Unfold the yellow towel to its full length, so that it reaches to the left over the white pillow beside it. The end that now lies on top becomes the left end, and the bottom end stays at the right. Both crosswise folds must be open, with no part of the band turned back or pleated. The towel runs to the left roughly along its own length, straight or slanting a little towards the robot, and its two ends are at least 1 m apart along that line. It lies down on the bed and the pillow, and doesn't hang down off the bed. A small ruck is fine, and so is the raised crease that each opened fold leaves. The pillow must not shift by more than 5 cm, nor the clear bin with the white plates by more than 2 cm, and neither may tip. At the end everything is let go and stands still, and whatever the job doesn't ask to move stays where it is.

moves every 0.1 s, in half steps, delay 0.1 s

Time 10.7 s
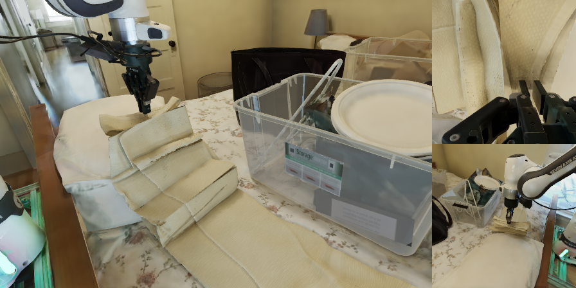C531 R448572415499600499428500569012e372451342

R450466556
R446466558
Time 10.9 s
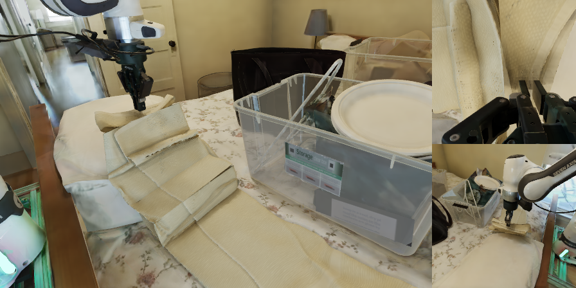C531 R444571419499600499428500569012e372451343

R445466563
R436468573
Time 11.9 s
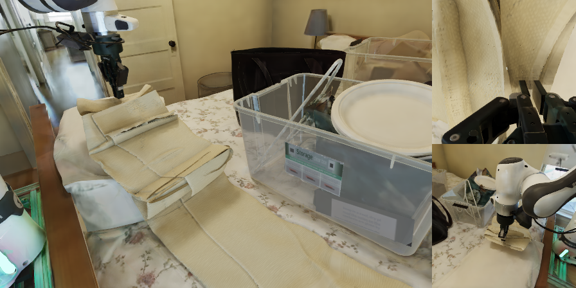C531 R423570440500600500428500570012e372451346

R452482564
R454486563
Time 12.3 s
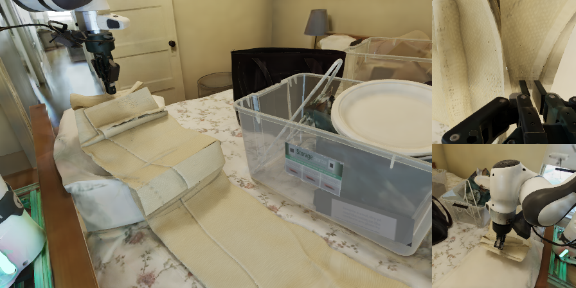C531 R415570449499600500429499570012e375451349

R458490562
R457492568
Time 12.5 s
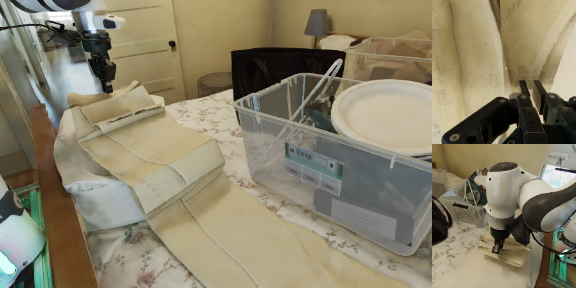C531 R410570453499600499429500570012e377451352

R455494573
R447498583
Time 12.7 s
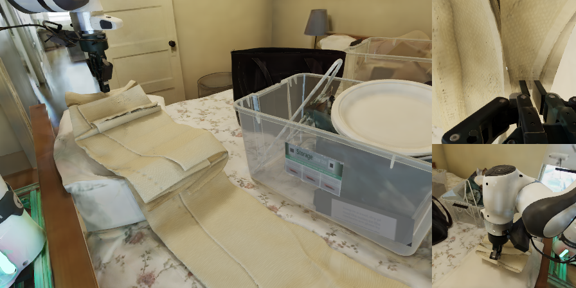C531 R407571456499600499429500570012e380451354

R458496570
R454498572
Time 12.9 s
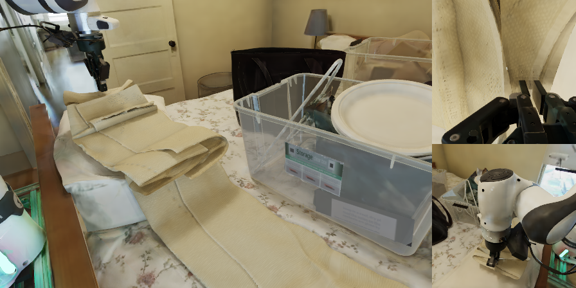C531 R403572461500600499429500570012e384451357

R455498576
R449500582
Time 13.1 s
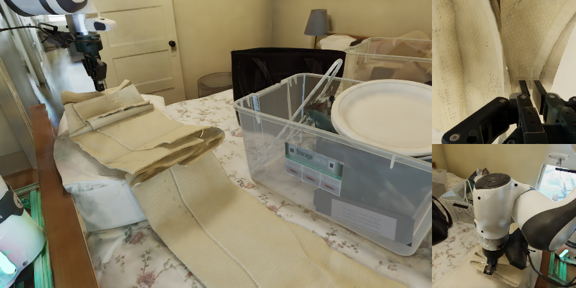C531 R399573465499600499429500570012e388452360

R458498570
R457502572502500499490
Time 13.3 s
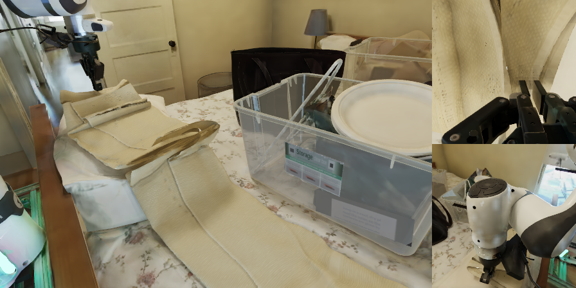C531 R395574470500600499429500571012e392453364

R456504575
R450508581
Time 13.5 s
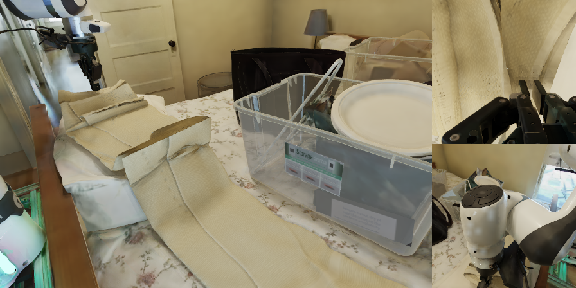C531 R391575474499600499429500571012e395455368

R463504566
R465510565
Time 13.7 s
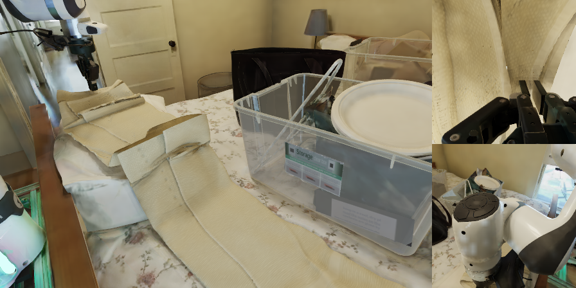C531 R387577479499600500429499571012e398457372

R466514567
R461516572
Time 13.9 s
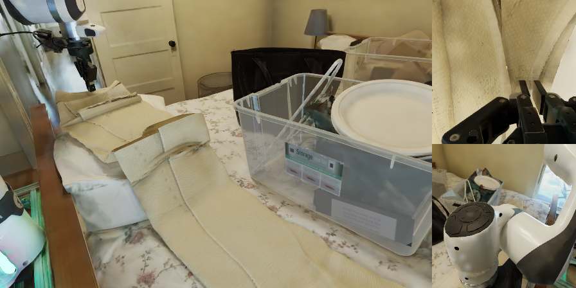C531 R383579483498600501429498571012e401460376

R458524574
R463526571
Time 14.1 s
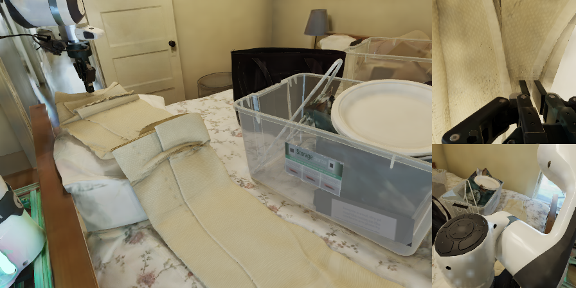C531 R379581487498600501430498571012e402463381

R471526564
R482518555
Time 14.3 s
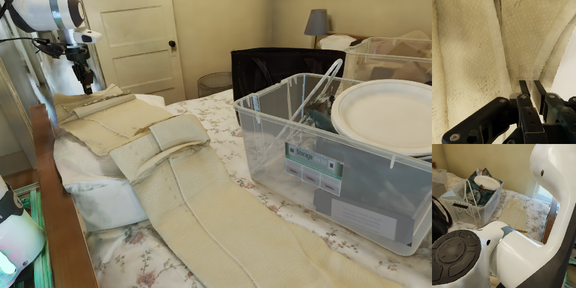C531 R375585491498600500429498571012e403467386

R492514545
R500510535
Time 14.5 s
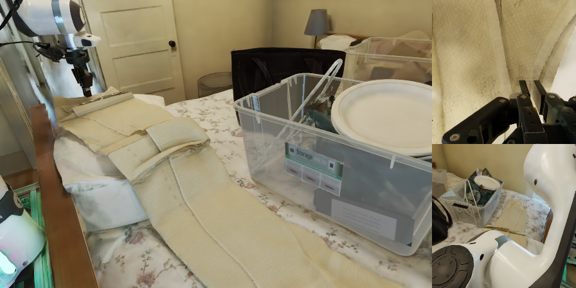C531 R372588494497600500429498571012e404470390

R505504527499500494490
R507500524500500493490
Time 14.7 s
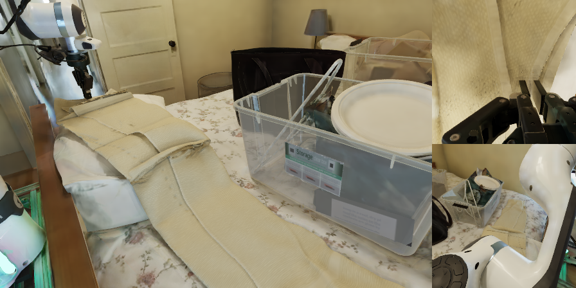C531 R372591495497600499429498571012e404472393

R505496525501500495490
R503494524503500493490
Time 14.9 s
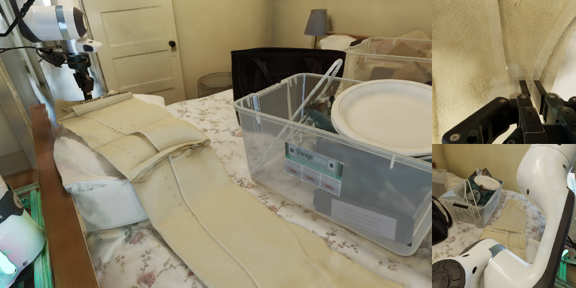C531 R372593496497600499429499571012e404473394

R503492524503500493490
R501494525503500493490
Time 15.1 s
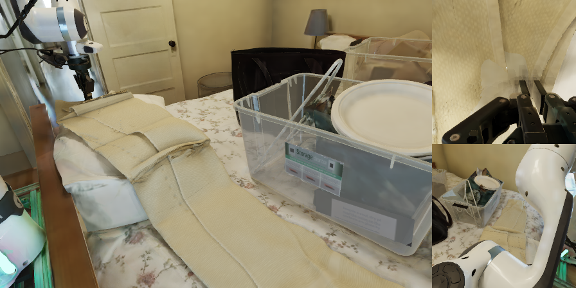C531 R371594496497600498430499571012e404474395

R501492525504500495490
R501490525
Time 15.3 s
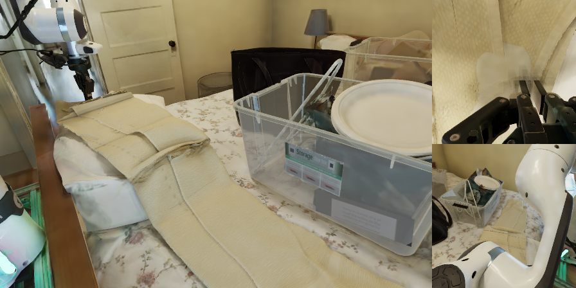C531 R371594496498600498430500571012e404474395

R501488525
R501488525
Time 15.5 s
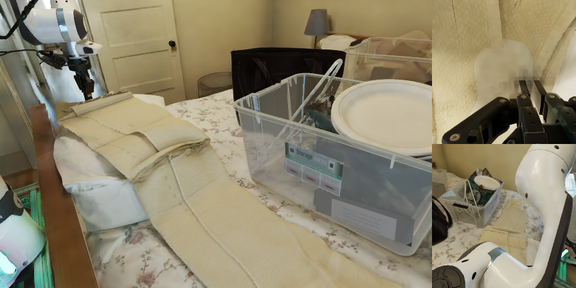C531 R371595496498600498430500571012e404474395

R501488525
R502488522
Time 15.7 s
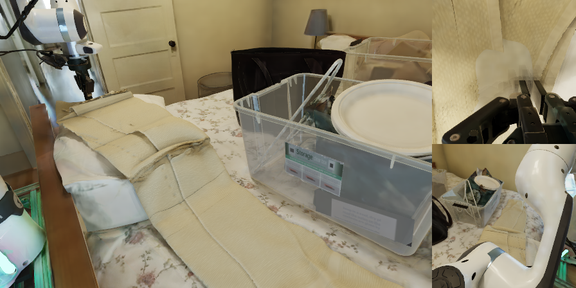C531 R371594497498600499430500571012e404475395

R502492515
R502494508
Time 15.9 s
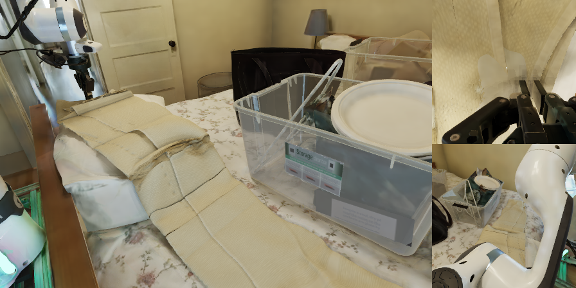C531 R371594498499600500430499571012e403475396

R505496501
R505494497
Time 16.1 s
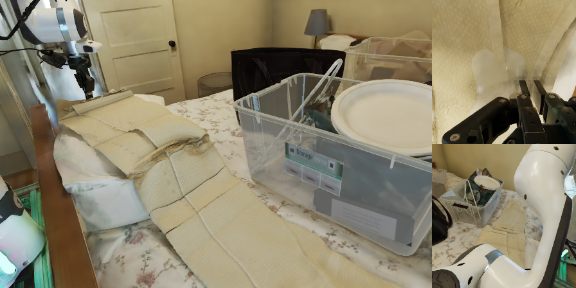C531 R371594499499600500430499571012e403475396

R504494495
R506494494
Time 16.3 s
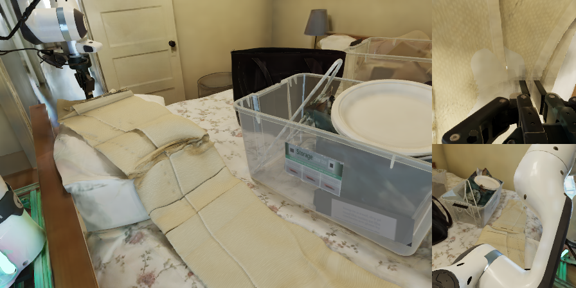C531 R371594500499600501430499571012e403476397

R506496494
R506496494
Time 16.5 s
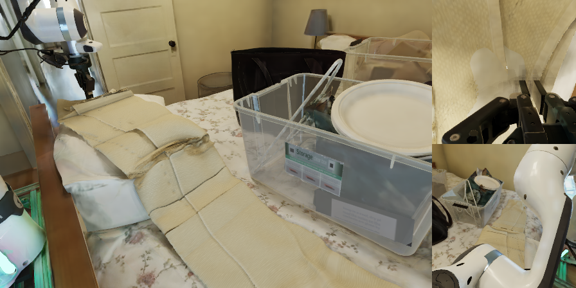C531 R371594500499600501430499571012e403476397

R505496492
R505496492
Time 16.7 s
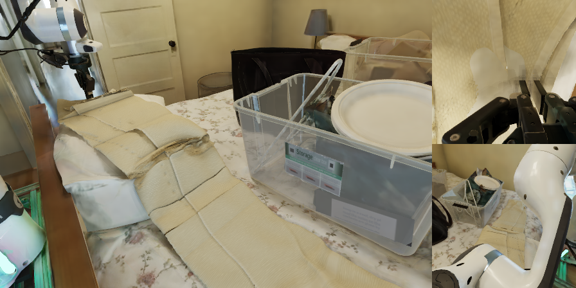C531 R371594500499600501430499571012e403476397

R503496493
R503496493499500498530
R503496493499500498530
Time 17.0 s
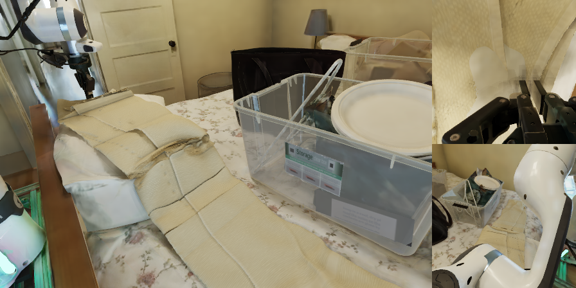C531 R371593500499600501430499571012e403475397

R503498493499500498530
R503500493497500499521
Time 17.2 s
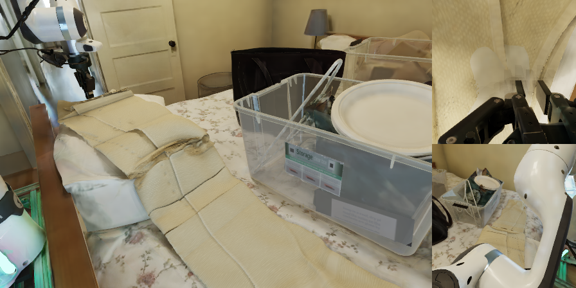C531 R371593500500600501430499571025e403475396

R501502495497500499512
R500504496
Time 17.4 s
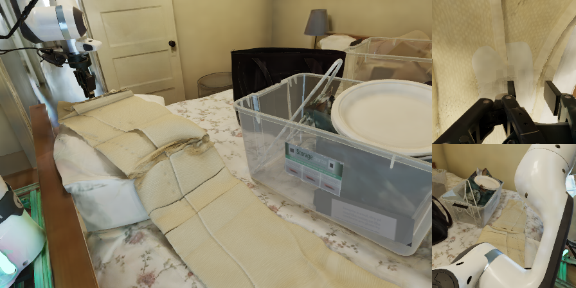C531 R372593499500600500430500571040e403475396

hold
hold
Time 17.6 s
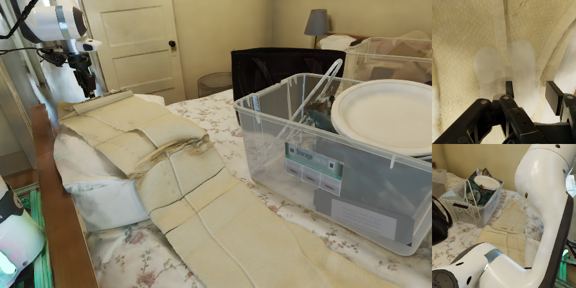C531 R372593499500600500430500571042e403475396

hold
hold
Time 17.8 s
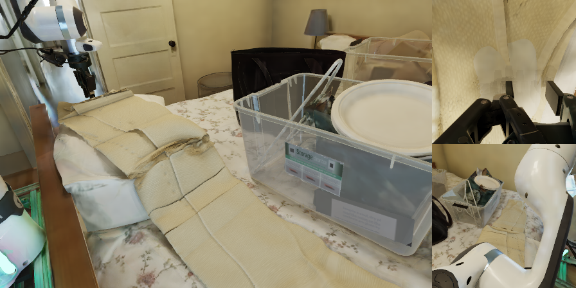C531 R372593499500600500430500571042e403475396

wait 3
R503458501
R507412500
R531376498
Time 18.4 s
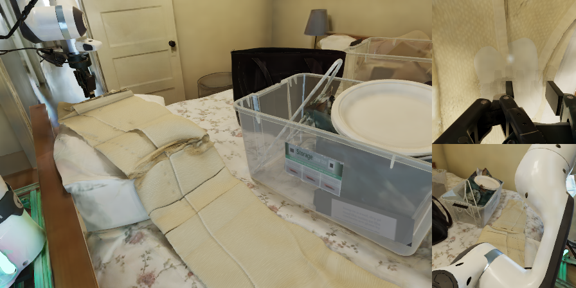C531 R372592499501600499430501571042e402474396

R550354494
R543388490
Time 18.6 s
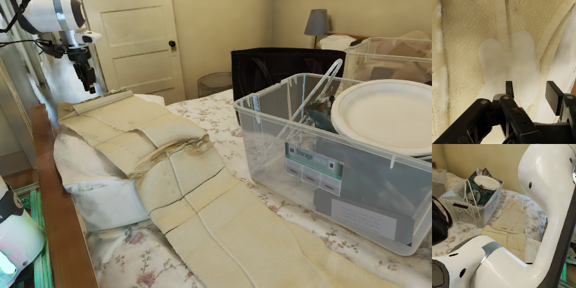C531 R374584500501600499430501572042e402472393

R528434488
R507476489
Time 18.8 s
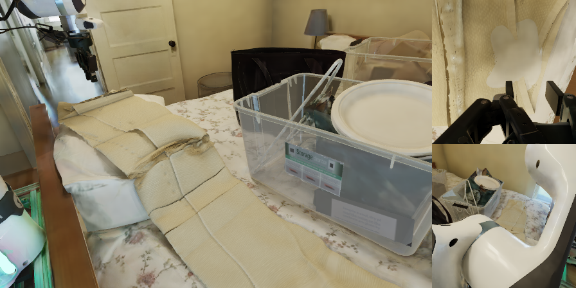C531 R378576500502600500430501572042e401469390

R495500491499498505500
R490506492499498505500
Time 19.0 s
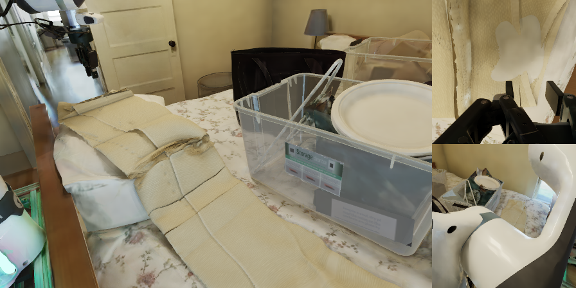C531 R380572500503600500430502572042e401467388

R491504493499498505500
R493500497500498507500
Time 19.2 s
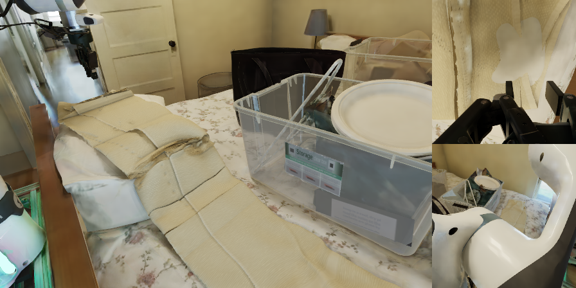C531 R379572499502600500430502571042e401467388

hold
hold
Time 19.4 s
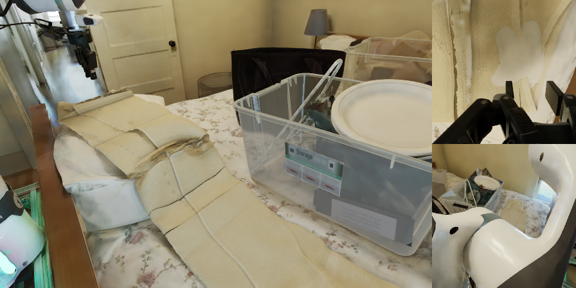C531 R379572498501600499430501571042e401467388

hold
R498502504
